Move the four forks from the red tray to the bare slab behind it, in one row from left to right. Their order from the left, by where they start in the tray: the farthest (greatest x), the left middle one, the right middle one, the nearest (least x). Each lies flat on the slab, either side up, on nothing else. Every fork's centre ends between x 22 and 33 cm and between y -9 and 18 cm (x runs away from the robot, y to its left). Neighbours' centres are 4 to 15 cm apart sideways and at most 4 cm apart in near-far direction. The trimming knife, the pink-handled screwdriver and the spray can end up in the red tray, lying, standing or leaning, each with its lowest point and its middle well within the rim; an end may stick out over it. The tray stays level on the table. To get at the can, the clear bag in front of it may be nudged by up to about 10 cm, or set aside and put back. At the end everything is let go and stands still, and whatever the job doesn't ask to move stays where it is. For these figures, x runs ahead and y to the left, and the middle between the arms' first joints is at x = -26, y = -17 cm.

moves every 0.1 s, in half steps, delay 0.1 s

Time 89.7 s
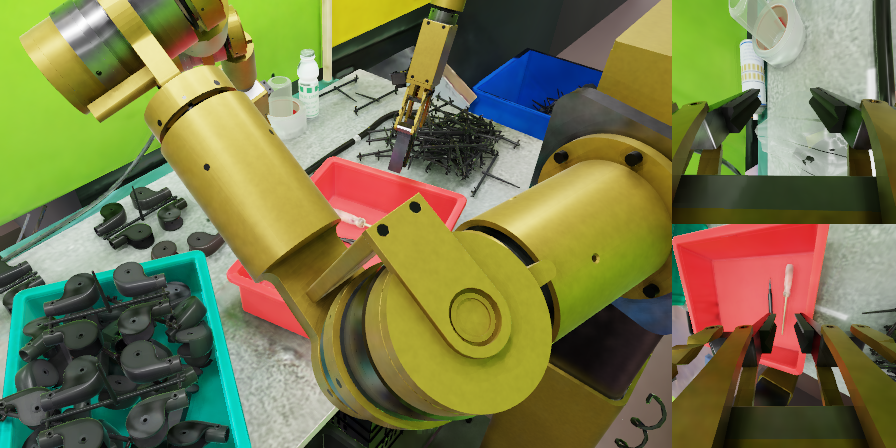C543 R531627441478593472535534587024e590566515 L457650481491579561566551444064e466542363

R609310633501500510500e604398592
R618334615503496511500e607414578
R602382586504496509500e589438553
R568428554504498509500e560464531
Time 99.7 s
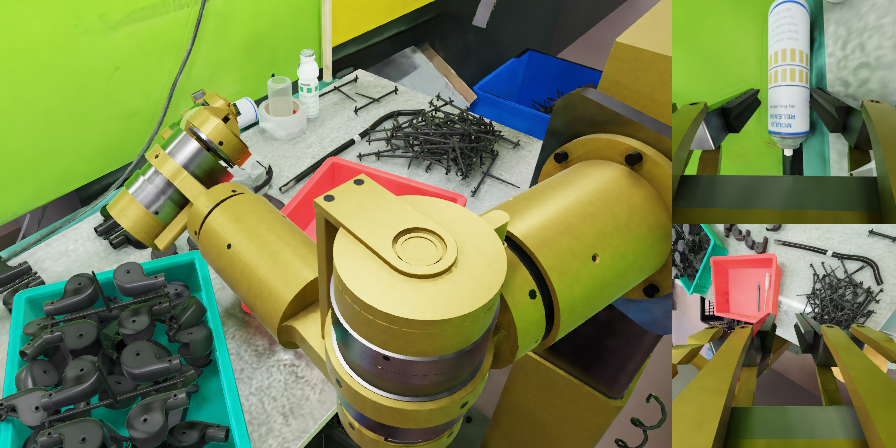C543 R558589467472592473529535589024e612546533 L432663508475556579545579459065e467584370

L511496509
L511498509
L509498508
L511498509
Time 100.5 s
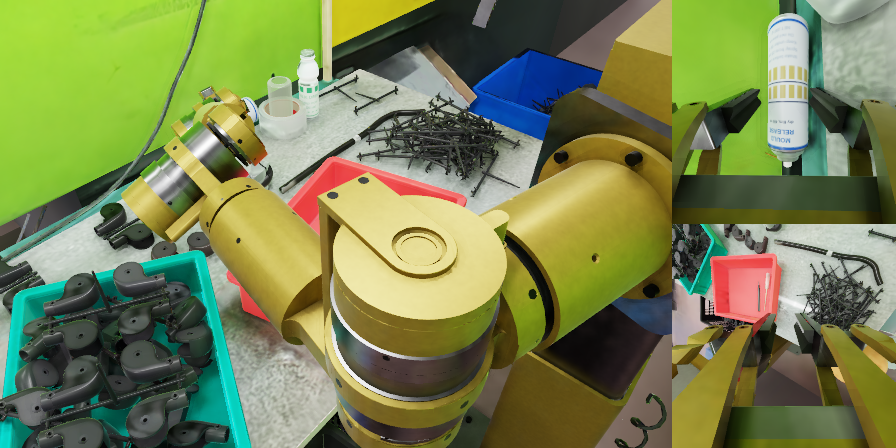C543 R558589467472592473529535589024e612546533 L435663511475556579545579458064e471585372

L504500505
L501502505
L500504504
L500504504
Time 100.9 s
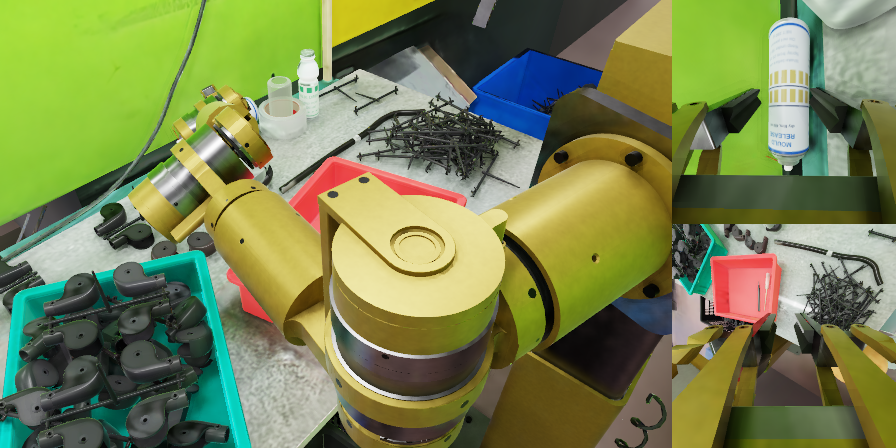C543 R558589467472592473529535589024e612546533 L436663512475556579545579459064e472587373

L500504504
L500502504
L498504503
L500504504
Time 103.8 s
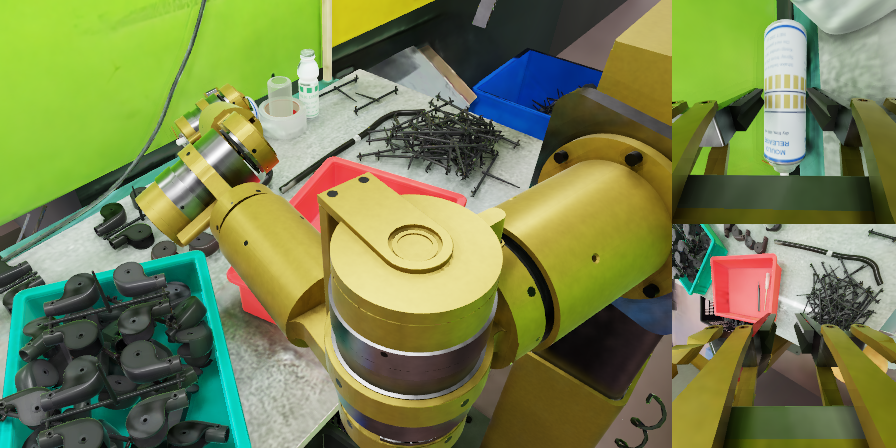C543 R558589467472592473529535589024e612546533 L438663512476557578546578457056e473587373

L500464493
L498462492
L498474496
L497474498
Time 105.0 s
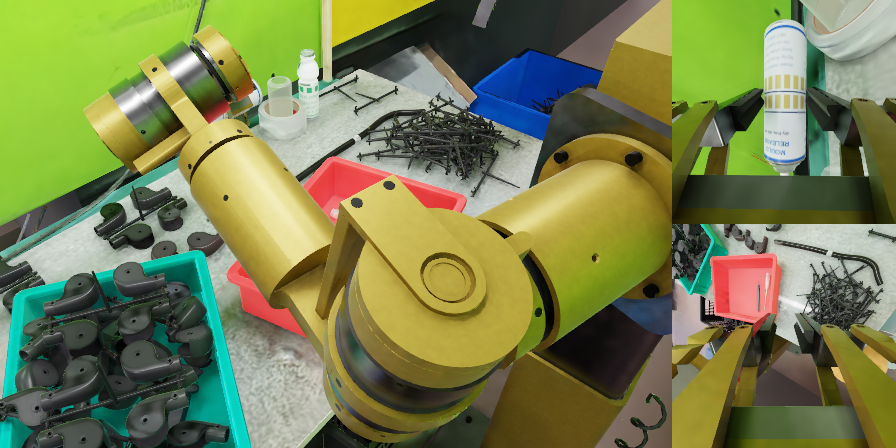C543 R558589467472592473529535589024e612546533 L441648506476557578546578457056e469562372

L505476491
L501486498
L499496502
hold
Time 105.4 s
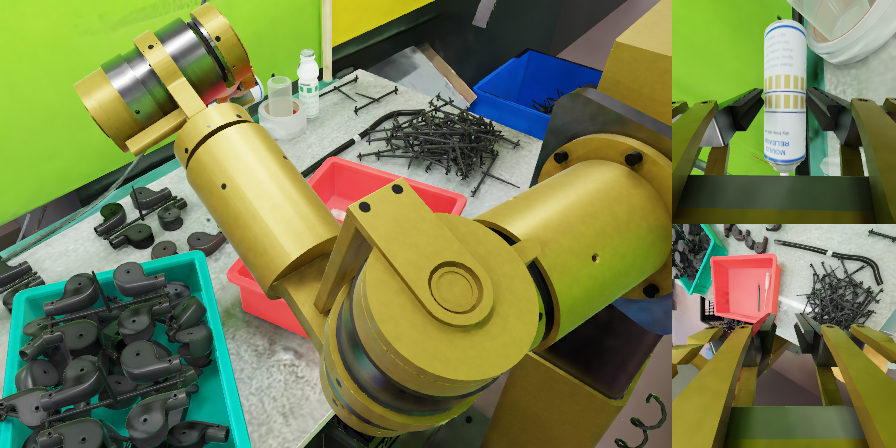C543 R558589467472592473529535589024e612546533 L442646505476557578546578457056e469557371

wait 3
L500496493499500497490e498490496
L506490471493500491490e485466482
L516478442489500484490e473438463
L531456416487502478490e461414440
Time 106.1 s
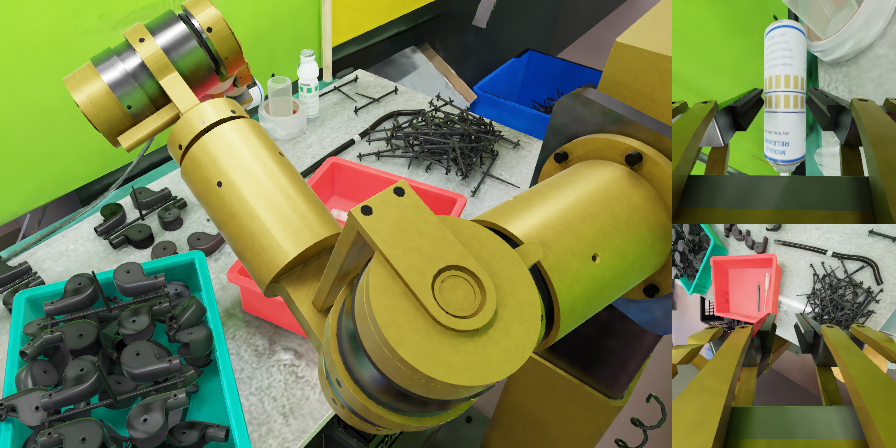C543 R558589467472592473529535589024e612546533 L444646498480563575551572453056e466550366

L553436392485506475490e455400415
L579420372483510474490e456392394
L599406357483512474490e461396379
L612400343485516479490e468406367
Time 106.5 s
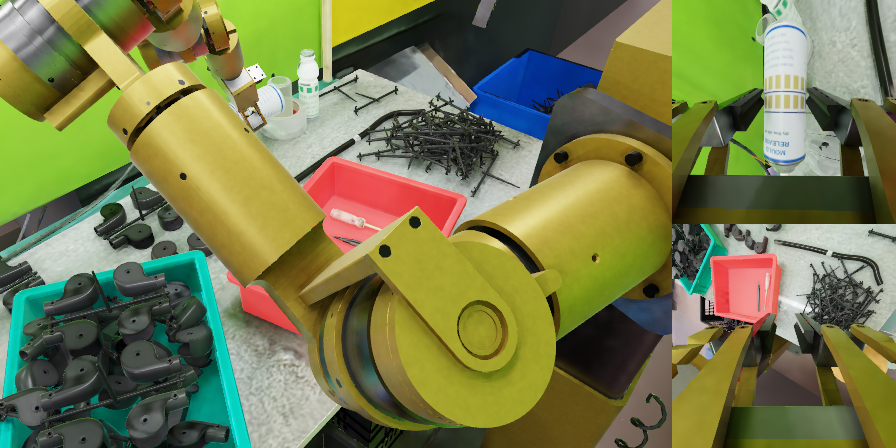C543 R558589467472592473529535589024e612546533 L461634471498575566560553440056e458532347

L613400342488520486490e477422363
L605412348492520490490e484440371
L584430366493516496490e489458386
L560450396496514500490e493474414
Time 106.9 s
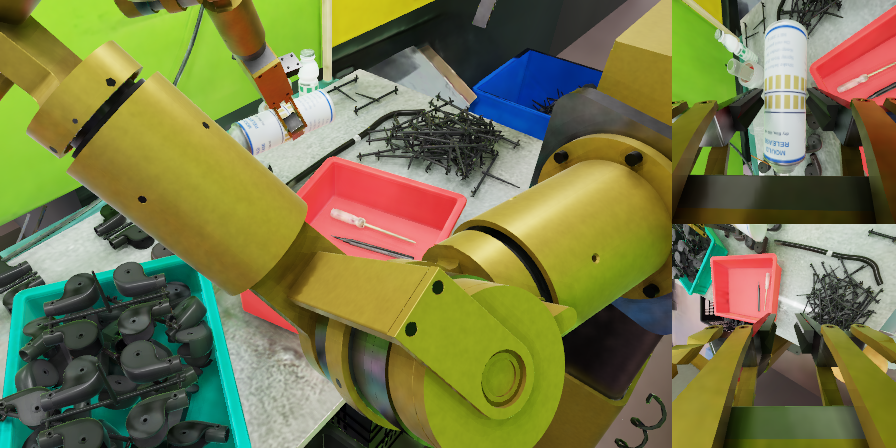C543 R558589467472592473529535589024e612546533 L483618438513581557555542428056e454519324

L533468441499510502490e497488447
L511486478e498496480
L502496497
hold
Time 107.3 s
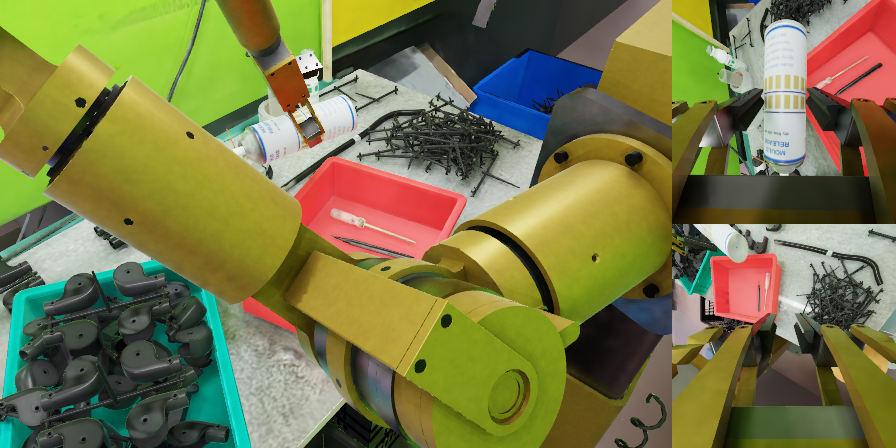C543 R558589467472592473529535589024e612546533 L488615430514582555551542425056e453516316

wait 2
L509510493498502499490e496504502
L530538474492508498490e480524509
L555570447485514494490e462550517
L574594423480520490490e447576519
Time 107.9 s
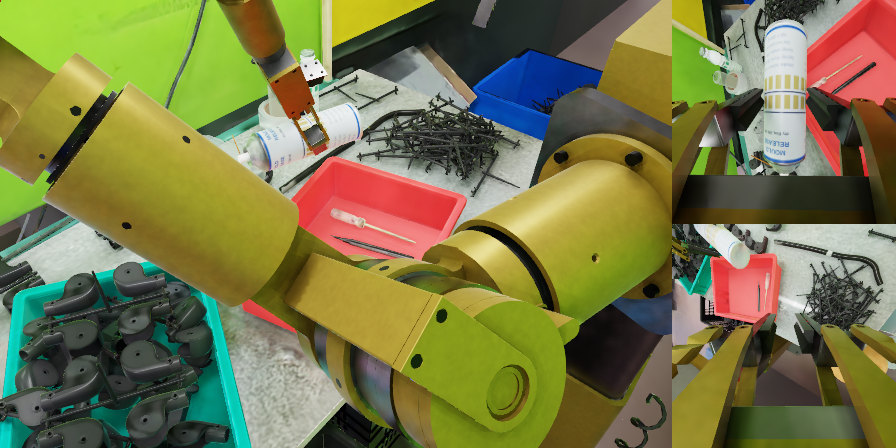C543 R558589467472592473529535589024e612546533 L493621425518584551548537421056e449523317

L573602409480522490490e439596517
L565600403482522491490e437612509
L550592409485516491490e443618501
L533582417488512493490e451620489
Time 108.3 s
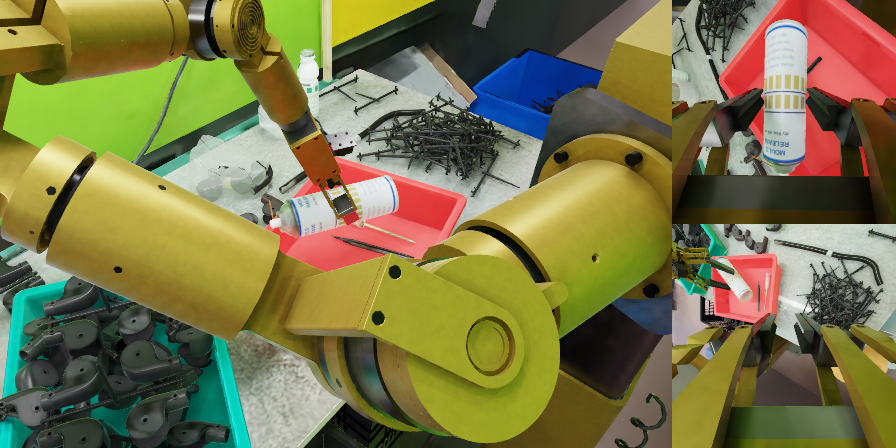C543 R558589467472592473529535589024e612546533 L504639408528589537538525411056e439539319

L516570430493506496490e461612479
L505556449e472596476
L498542464498498499490e483572478
L497526477e491544488
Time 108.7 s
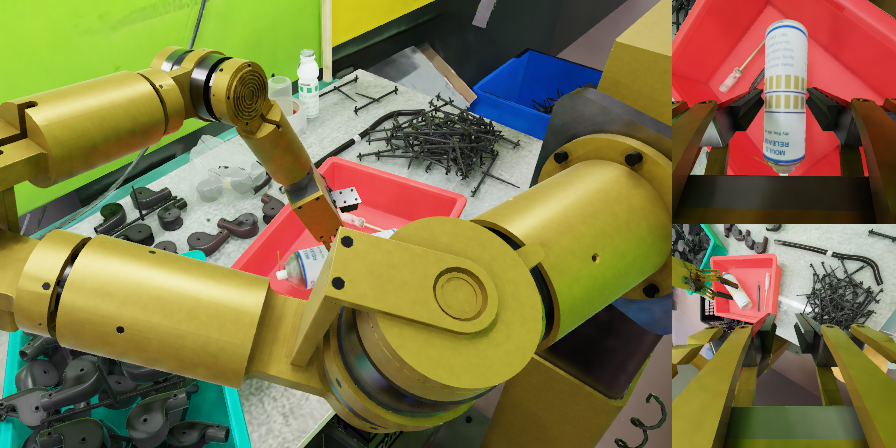C543 R558589467472592473529535589024e612546533 L506653394530590532535521409056e432560315

L502510489e496518495
L501502498
hold
hold
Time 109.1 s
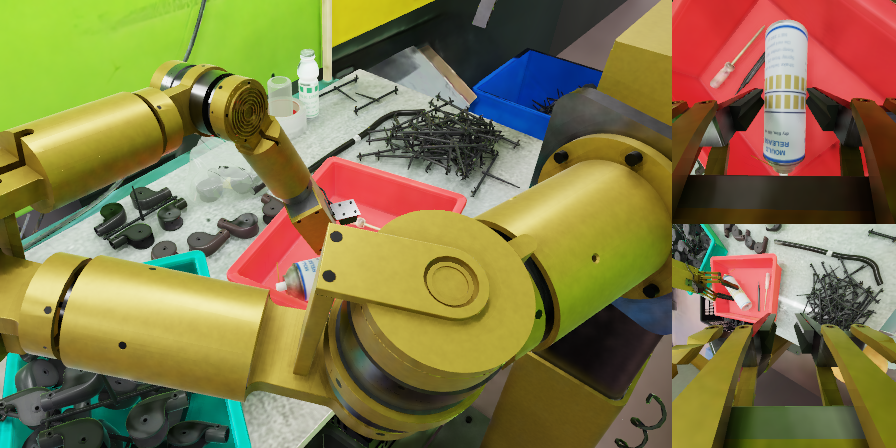C543 R558589467472592473529535589024e612546533 L506655393530590532535521409056e431564314

hold
L501504498
L501504498
L500504500
L500506500
L500506500e498522503
L500506500e498526503
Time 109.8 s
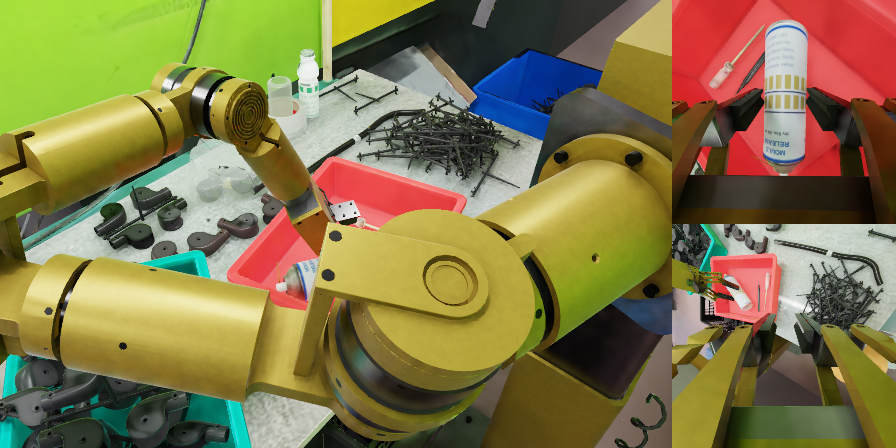C543 R558589467472592473529535589024e612546533 L506655393530590532535521409056e431565314

L503506499
L501506498
L500506500
L500506500
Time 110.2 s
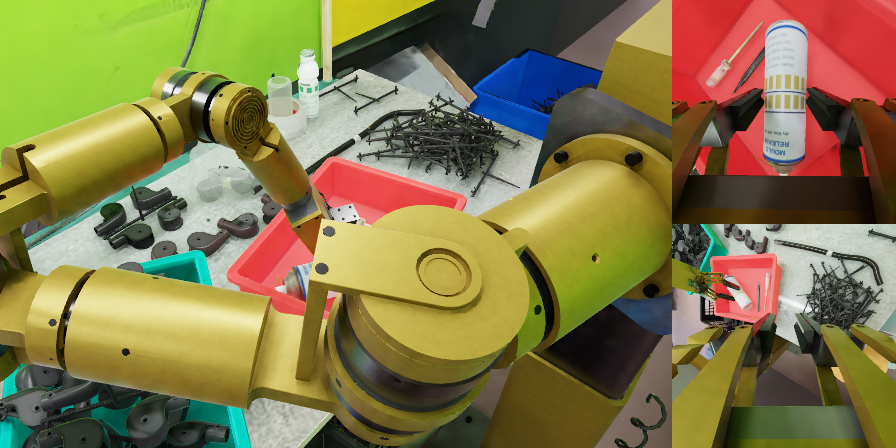C543 R558589467472592473529535589024e612546533 L506657393530590532535521409056e431568314

Le499520502
Le499520502
hold
hold
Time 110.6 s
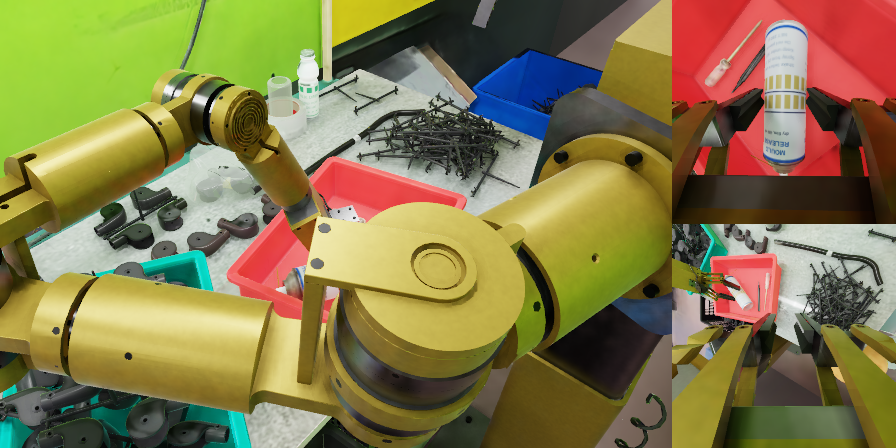C543 R558589467472592473529535589024e612546533 L506657393530590532535520409056e430570314

hold
hold
L501500498500500500519
L500500500500500500519
L500500500500500500515
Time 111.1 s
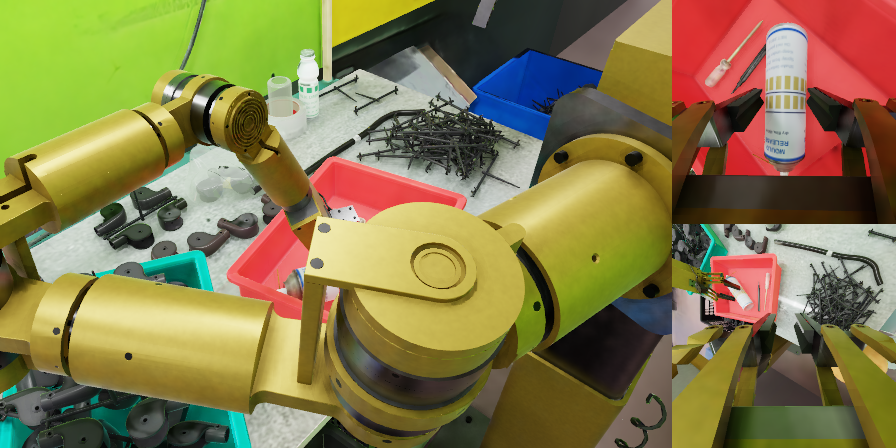C543 R558589467472592473529535589024e612546533 L506657393530590532536520409071e430570314

hold
hold
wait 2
L496488495
L492478493
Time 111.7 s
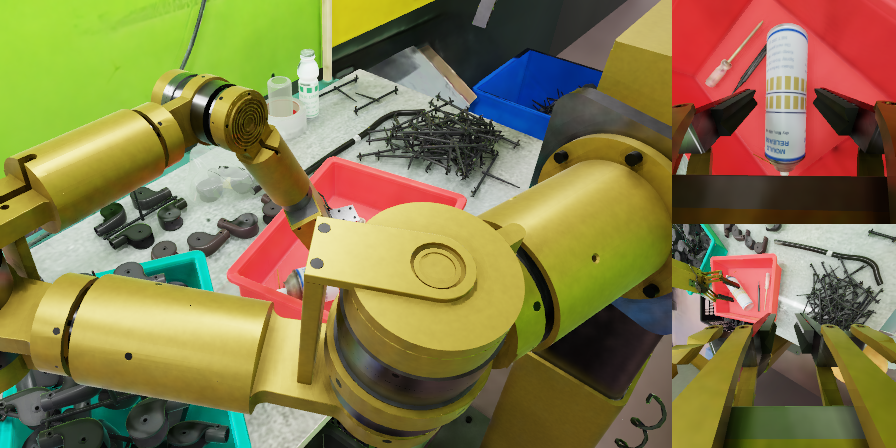C543 R558589467472592473529535589024e612546533 L506657393530590532535520409073e430570313

L490474494
L491474492
L491474492e497506489
L491474492e498510492
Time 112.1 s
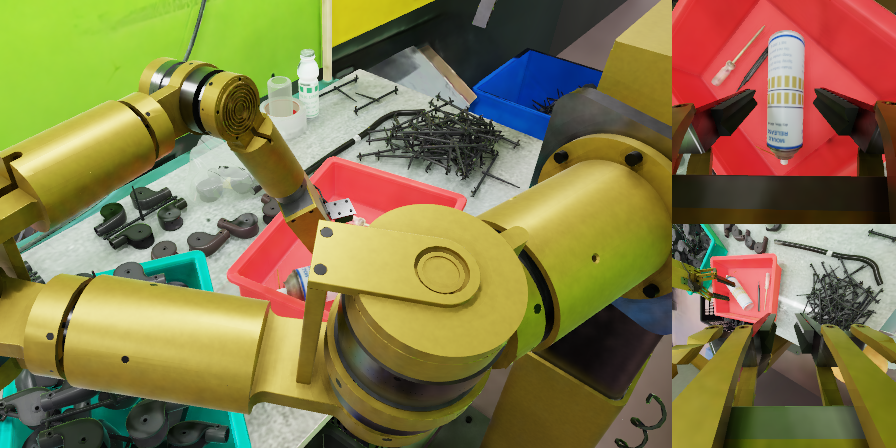C543 R558589467472592473529535589024e612546533 L504652391530590532535521409073e430569311

L498486496
hold
hold
hold
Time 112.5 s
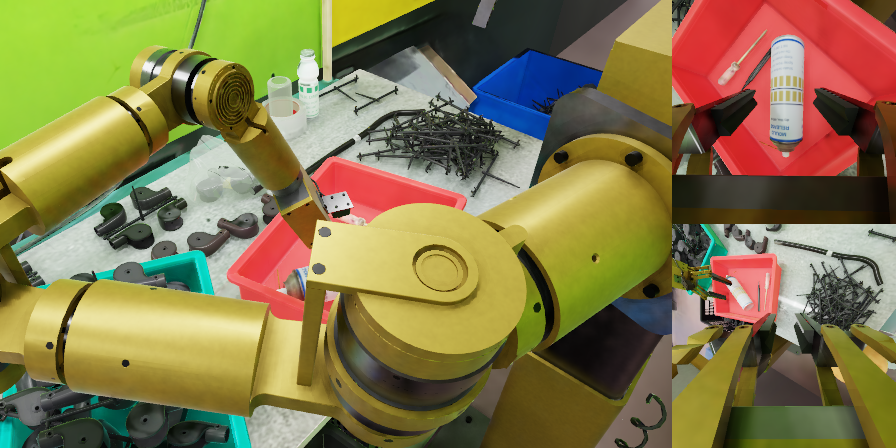C543 R558589467472592473529535589024e612546533 L503649391530590532535521409073e430570309

L484496500499500502500e500496496
L443484494496498507500e498488476
L396464482494494510500e497480450
L369442471497492510500e499476423
L364424454497492505500e503478409
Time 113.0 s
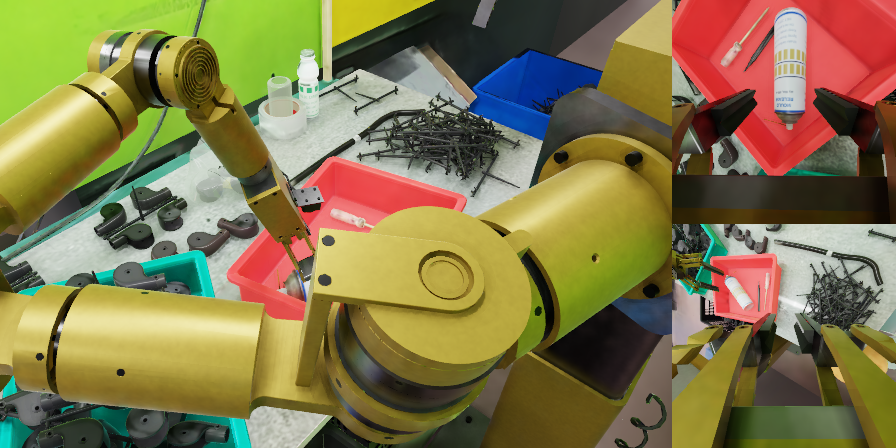C543 R558589467472592473529535589024e612546533 L486643386524593529535519408073e430567301

L378410439500494500500e508484405
L406406435504496493500e512494409
L435412438508500491500e515502420
L458428449510502492500e514506438
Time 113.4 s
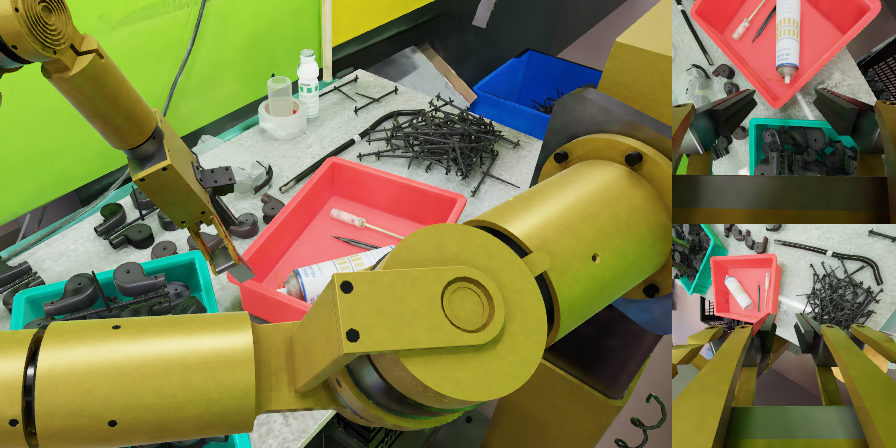C543 R558589467472592473529535589024e612546533 L466625372527592529535519408073e432565285

L476452470509500493500e509506461
L489482491e504504486
L497496498
hold
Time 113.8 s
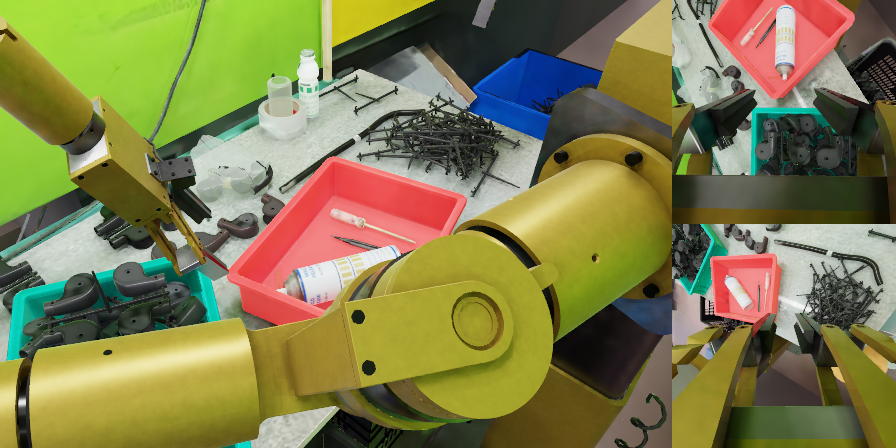C543 R558589467472592473529535589024e612546533 L463619368530590532535521409073e433566278

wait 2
L503500507498500499500e499496506
L511502525497496493500e496488519
L521506550496490491500e494480534
L531512572494482487500e494470550
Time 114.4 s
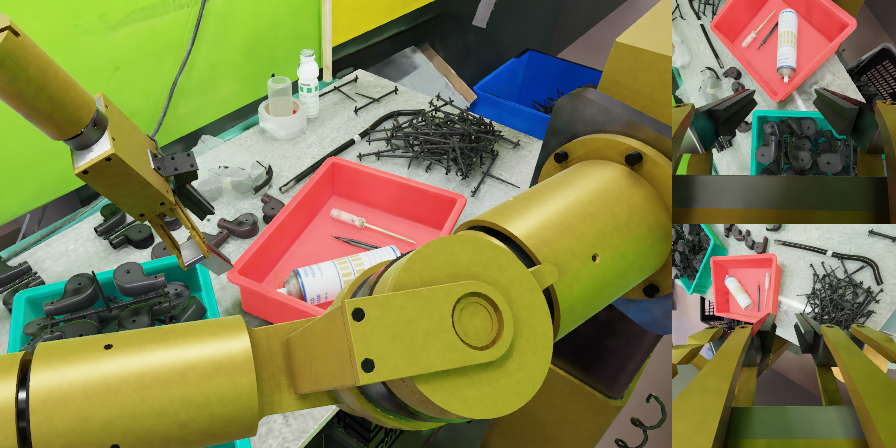C543 R558589467472592473529535589024e612546533 L465620373533589532540518410073e432563283

L538520588490478482500e493460566
L538530600487472483500e497454580
L532540610484466484500e502450590
L525550610483462485500e508448596
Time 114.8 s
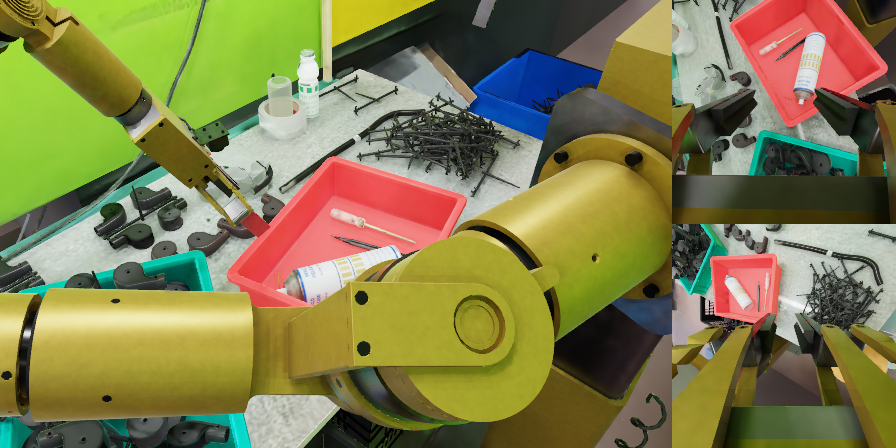C543 R558589467472592473529535589024e612546533 L473625394538587533561504421073e432555297

L513564615481454489500e516448603
L496574609482450494500e523450602
L476580602485450498500e531454600
L457580591489450503500e537458594
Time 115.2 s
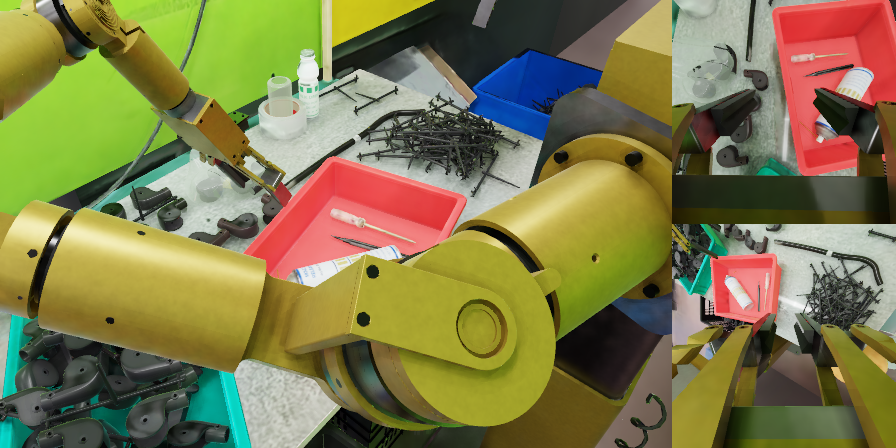C543 R558589467472592473529535589024e612546533 L473637416532588536583492445073e435546315

L437576581491450507500e541464587
L431564566494456510500e540470577
L425552555497460512500e540476570
L430538542500468512500e534482555
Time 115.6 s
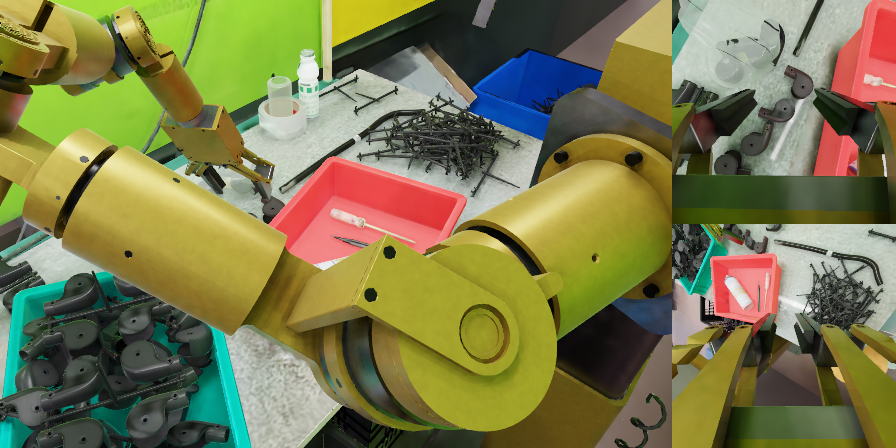C543 R558589467472592473529535589024e612546533 L457653434512590541598495483073e443539332

L443526529501476510500e528488540
L467514516499488506500e516494524
L490504506e507498511
hold
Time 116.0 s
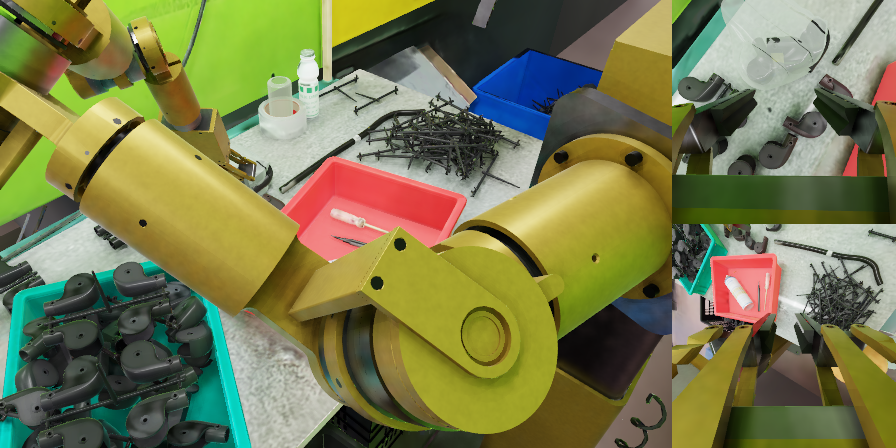C543 R558589467472592473529535589024e612546533 L449655439503591542600500494073e447537339

hold
hold
hold
L500512500500500500460
L500524500500500500460
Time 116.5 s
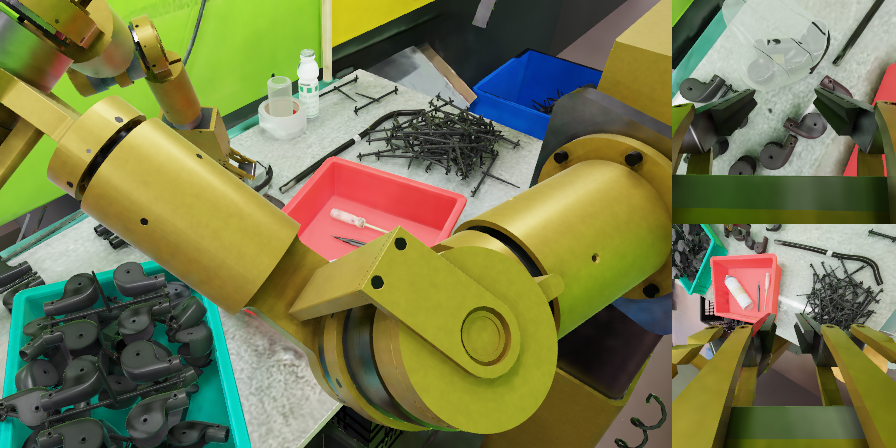C543 R558589467472592473529535589024e612546533 L449656439503591542600499494063e448537339

L501530498500500500468
L501532498500500500488e507502516
L501532498e509500517
L499518495
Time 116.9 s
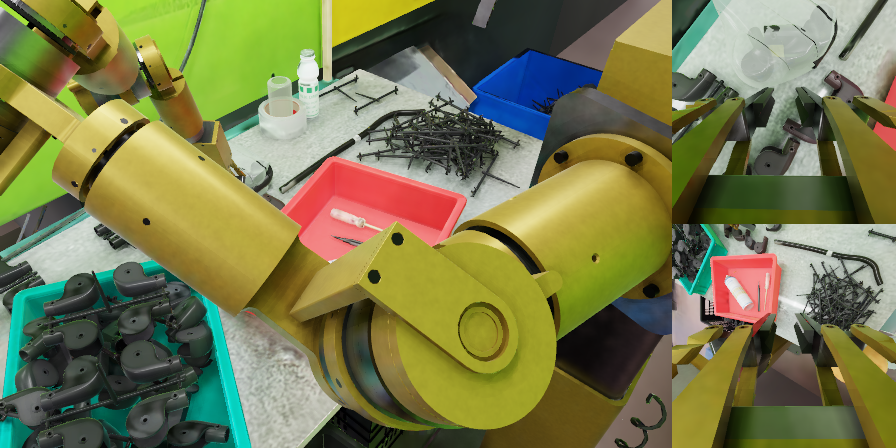C543 R558589467472592473529535589024e612546533 L449663439502591542600500495029e448539341

L500514500
L501516505
L504514509
L501510514
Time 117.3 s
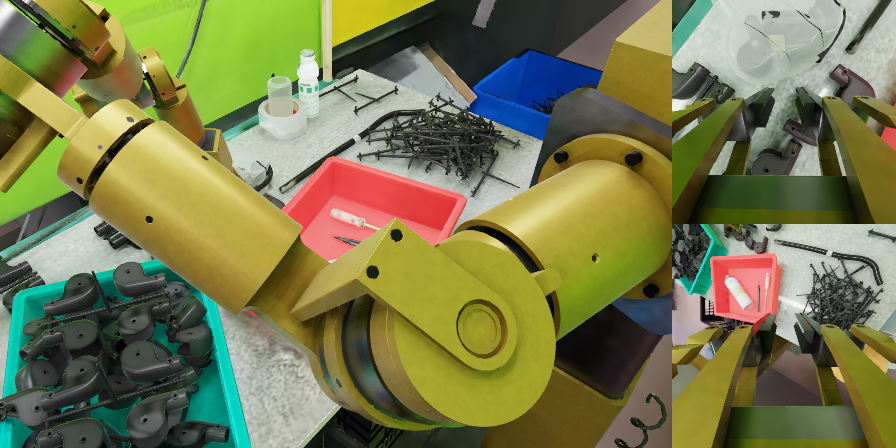C543 R558589467472592473529535589024e612546533 L449665440502591542600500495029e448540344

L501504522
L502502524e518500525
L503502523e518500525
L500502519
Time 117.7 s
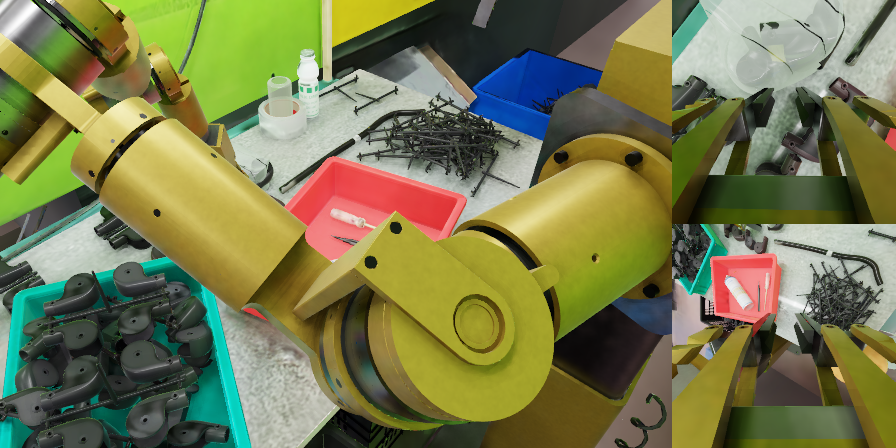C543 R558589467472592473529535589024e612546533 L449665445503590543600499495029e450542347

L501500517
L501502514
L502502513
L502502513
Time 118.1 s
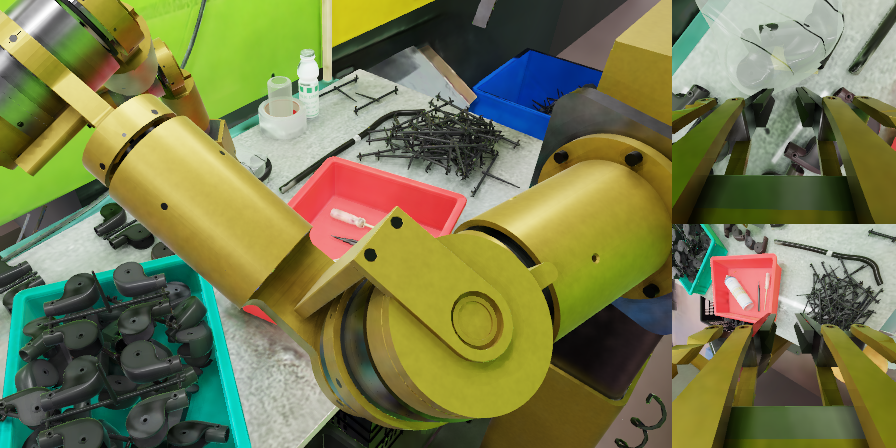C543 R558589467472592473529535589024e612546533 L449666448502591542600500495029e452543350

L502500513
L500500512
L501502510
L502502508
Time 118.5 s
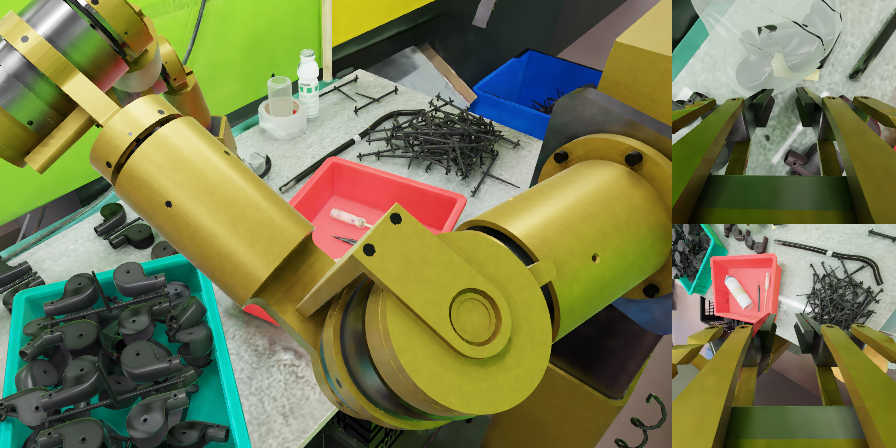C543 R558589467472592473529535589024e612546533 L449666450502591542600500495029e453544352

L502500508
L500500507
L500500507
L500500507
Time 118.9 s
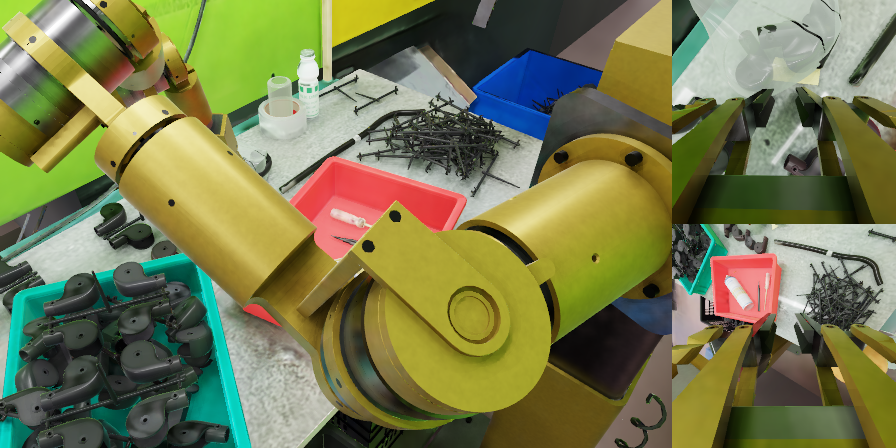C543 R558589467472592473529535589024e612546533 L449666452502591542600500495029e454545353

L501502505
L501502505
L501500505
L501500505
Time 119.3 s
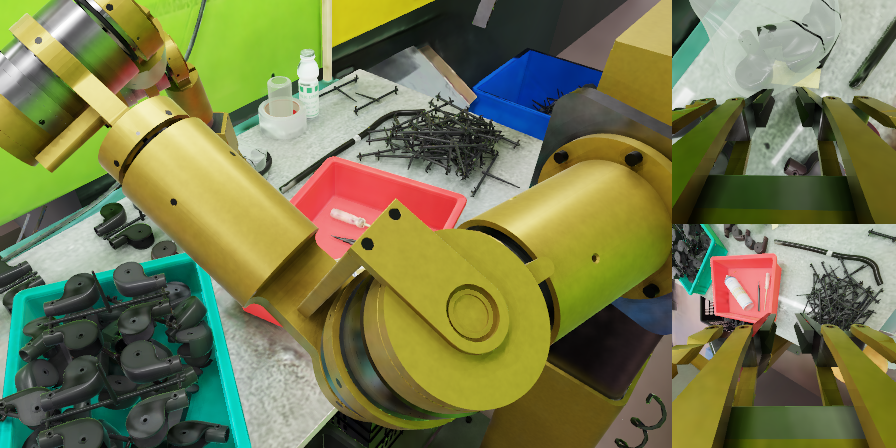C543 R558589467472592473529535589024e612546533 L449666453502591542600500495029e454545354

L501500505
L500500504
L501500503
L501502503
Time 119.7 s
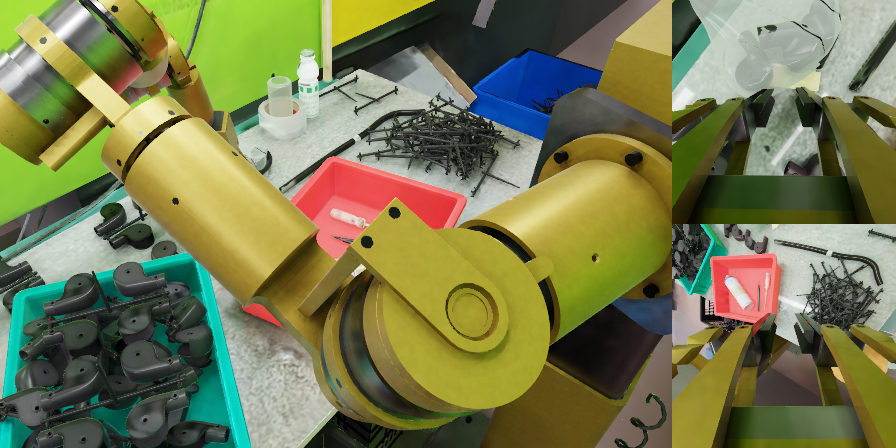C543 R558589467472592473529535589024e612546533 L449666454502591542600500495029e455546355

L501502505
L501500505
L502500504
hold
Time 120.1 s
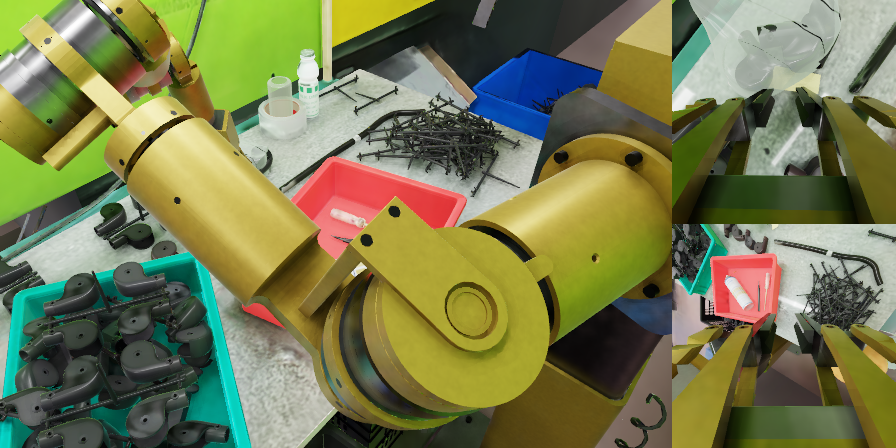C543 R558589467472592473529535589024e612546533 L449666455502591542600500495029e455546355

hold
hold
hold
L504500505499490502500
L508500507498484503500
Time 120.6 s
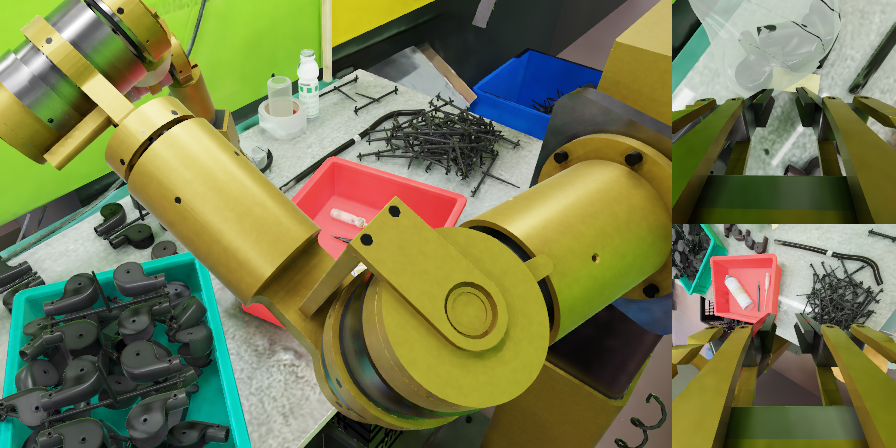C543 R558589467472592473529535589024e612546533 L450666455501591542600499499029e457545357

L510500506500488504500
L510500506500488504500
L510500506498486503500e552474531
L508500507498488503500e556476531
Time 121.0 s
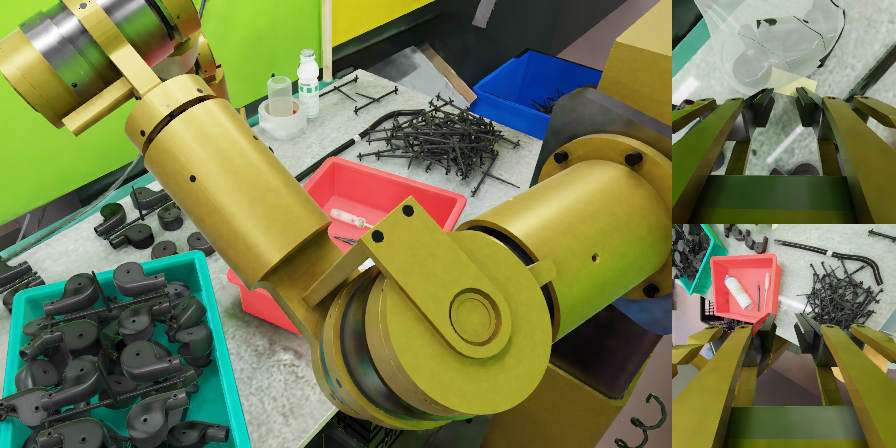C543 R558589467472592473529535589024e612546533 L453666457495591541600501510029e463542361

L505498503498490503500
L503500502
L505500503500496504500
L505500503500492504500e543486521
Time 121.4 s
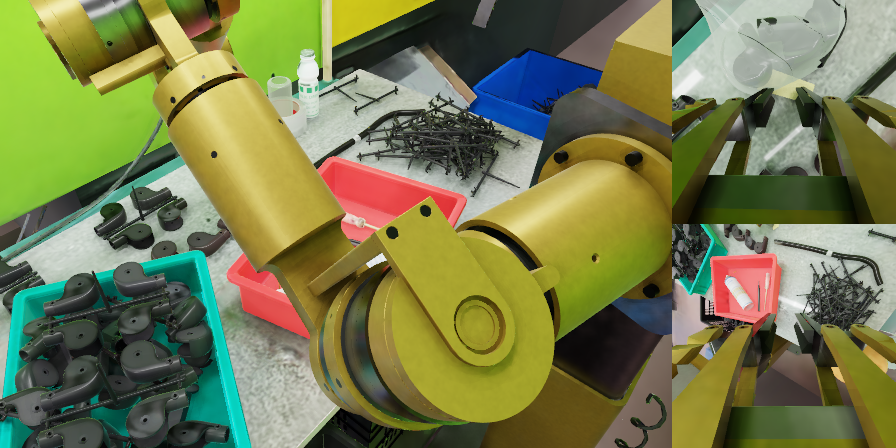C543 R558589467472592473529535589024e612546533 L453666458491591540599503514029e470539365

L507500504499494502500e548488521
L503500502499494502500
L503500502499492502500
L503500502499494502500
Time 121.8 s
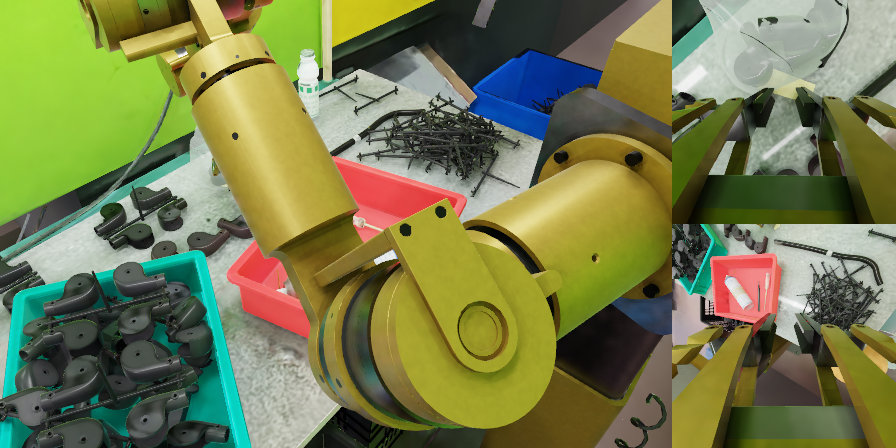C543 R558589467472592473529535589024e612546533 L454666459488591539598504521029e478537369

L503500502499496502500
Le536496514
L502502501e532498512
L497504498
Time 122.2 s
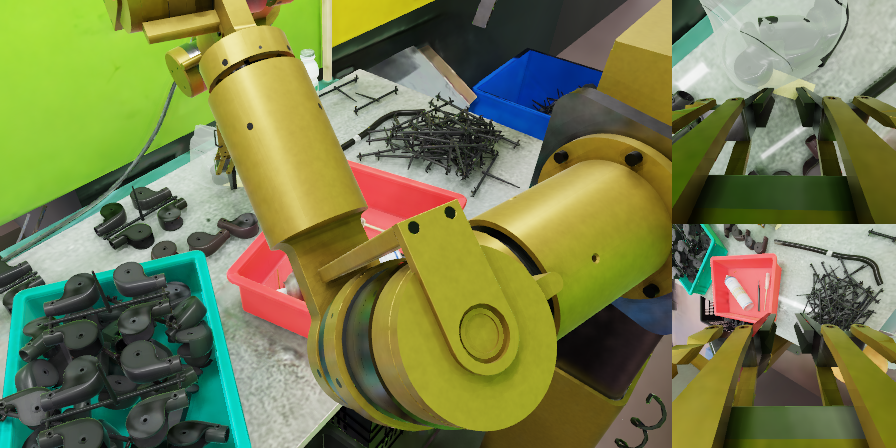C543 R558589467472592473529535589024e612546533 L455666459487591539597505523029e483537371

L498504499
L501506498
L501506498
L498506499
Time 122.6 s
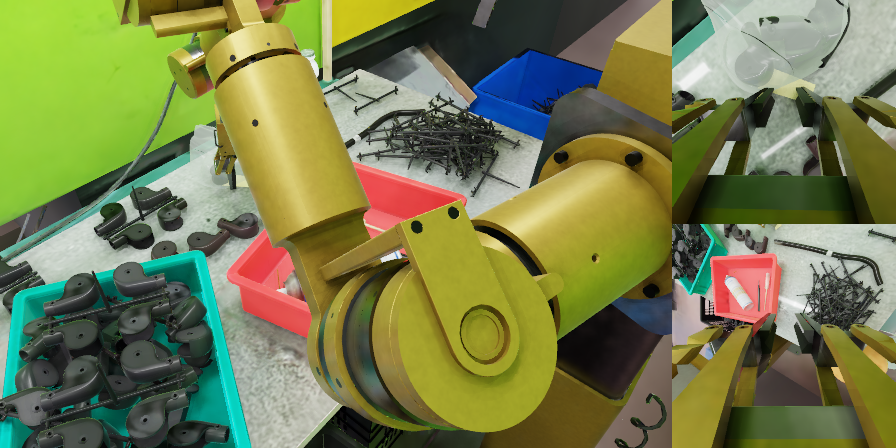C543 R558589467472592473529535589024e612546533 L455666459486591539597505523029e484537371

L501506498e512502507
L501506498e515502506
L500504496
L500502496
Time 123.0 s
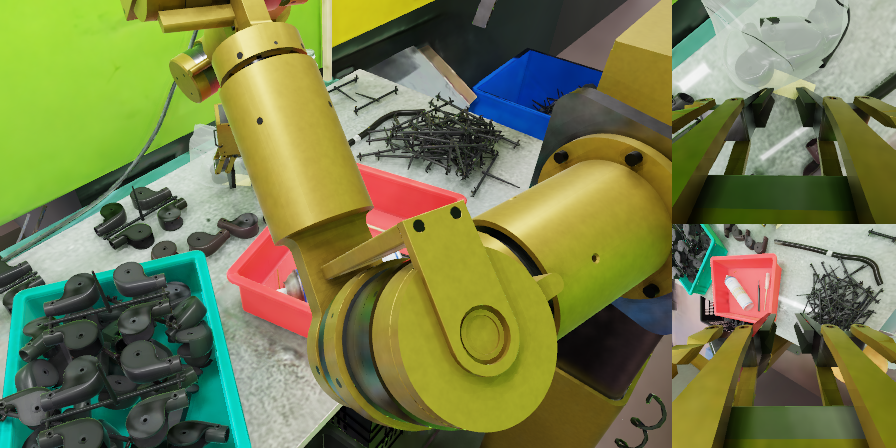C543 R558589467472592473529535589024e612546533 L454667460486591540597505524030e486537372

L499504497
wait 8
L502502501
L502504504
L503504511
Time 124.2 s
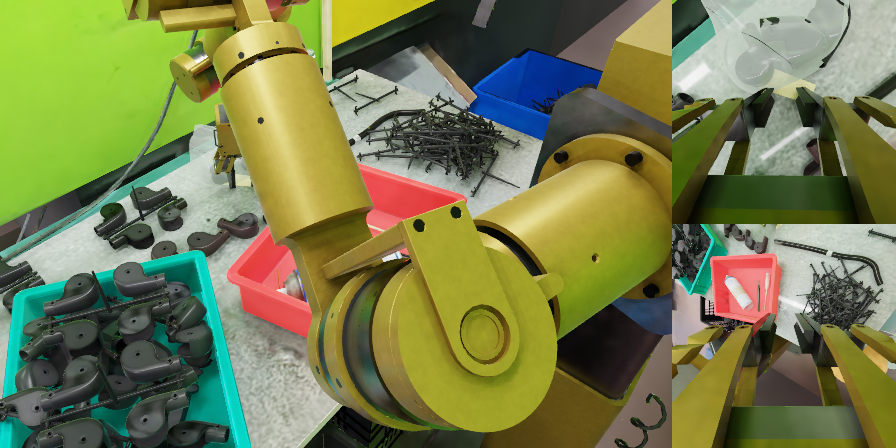C543 R558589467472592473529535589024e612546533 L454667461486591540597505523030e486538373

L503504514
L504506512
L504506512
L506504510
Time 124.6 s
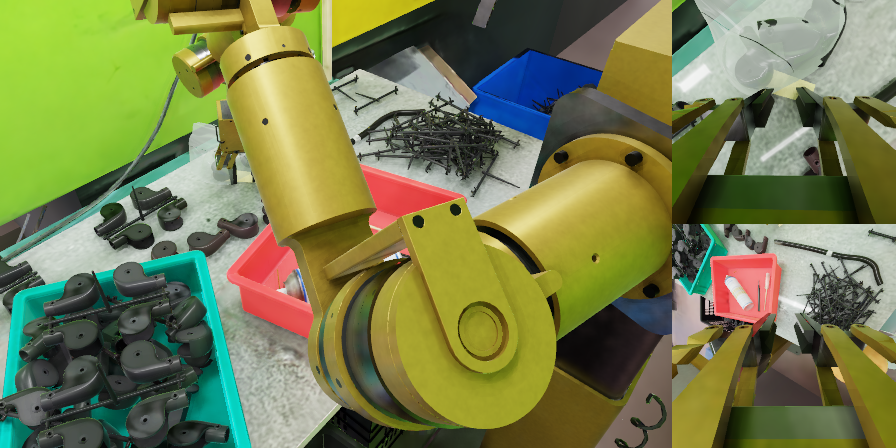C543 R558589467472592473529535589024e612546533 L455666464486591540597505523030e487540374

L504504509
L502504508
L503506507
L504504505
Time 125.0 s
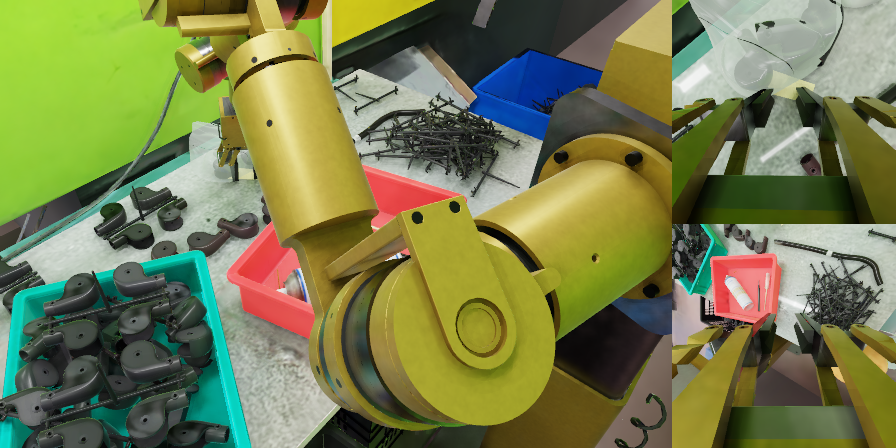C543 R558589467472592473529535589024e612546533 L455666466486591540597505523030e489542375

L502504504
L502504504
L502504504
L502504504
